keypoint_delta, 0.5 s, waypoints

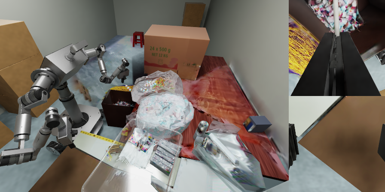R -462 761 443, -4 100 6, 42 7 -91, 72. L -262 877 1311, -17 98 8, -70 -6 -71, 0. Camera 968, 1 65 76, 100 -1 0

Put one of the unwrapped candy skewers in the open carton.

R500500500500500500500500500 L499500500471497471527503527
